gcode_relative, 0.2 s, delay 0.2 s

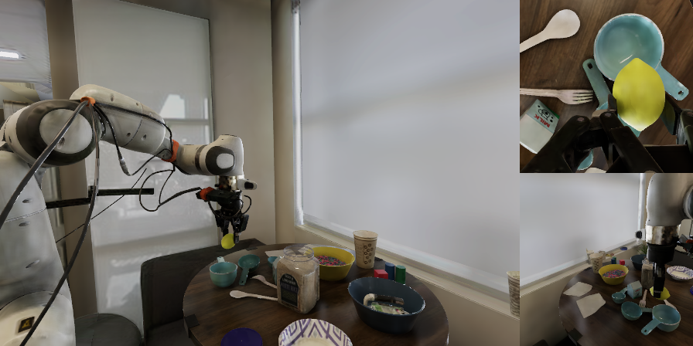R 453 251 146, -1 2 -100, -45 89 2, 45. Camera 171 -552 425, 44 89 -7, 90 -44 -2

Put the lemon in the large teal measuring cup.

G91 G1 X1.4 Y0.7 Z1.3 A0.1 B-0.1 C0.0 S4.9
